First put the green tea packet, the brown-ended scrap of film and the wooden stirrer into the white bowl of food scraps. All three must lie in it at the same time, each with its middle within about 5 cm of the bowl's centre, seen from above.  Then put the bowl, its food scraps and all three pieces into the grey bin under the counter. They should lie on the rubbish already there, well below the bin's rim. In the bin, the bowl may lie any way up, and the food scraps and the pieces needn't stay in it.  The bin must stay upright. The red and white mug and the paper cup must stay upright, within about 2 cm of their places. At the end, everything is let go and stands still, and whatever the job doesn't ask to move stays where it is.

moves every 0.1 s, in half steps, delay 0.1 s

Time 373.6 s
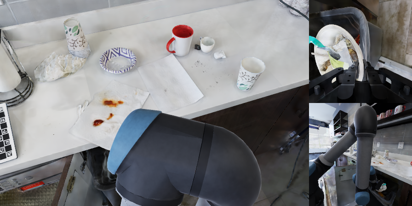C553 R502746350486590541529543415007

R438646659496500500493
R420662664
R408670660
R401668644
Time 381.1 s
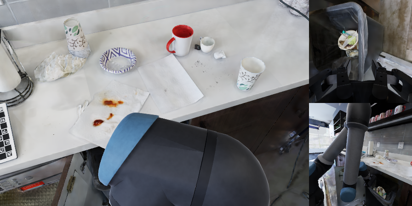C553 R498729330484587547528550418042

hold
hold
hold
hold
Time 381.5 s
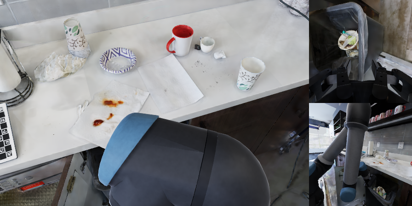C553 R498729330484587547528550418042

hold
hold
hold
hold
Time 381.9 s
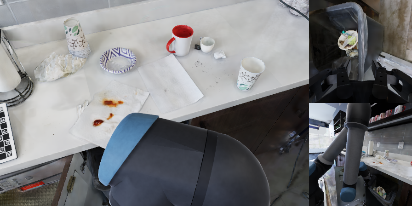C553 R498729330484587547528550418042

hold
hold
hold
hold
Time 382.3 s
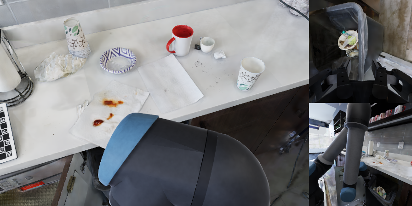C553 R498729330484587547528550418042

done
